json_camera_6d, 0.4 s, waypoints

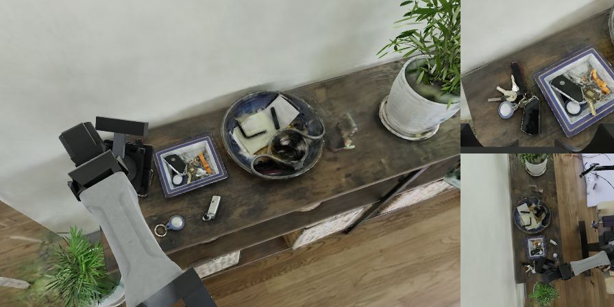R -212 62 720, 5 -13 99, 99 13 -3, 47. Camera 757, 0 -50 -87
{"arm": {"position": [-0.212, 0.062, 0.720], "rotation": [0.127, -0.983, -0.132, 0.991, 0.132, -0.032], "gripper": 0.047}}

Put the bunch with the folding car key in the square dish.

{"arm": {"position": [-0.225, 0.078, 0.736], "rotation": [0.149, -0.984, -0.097, 0.983, 0.158, -0.095], "gripper": 0.047}}
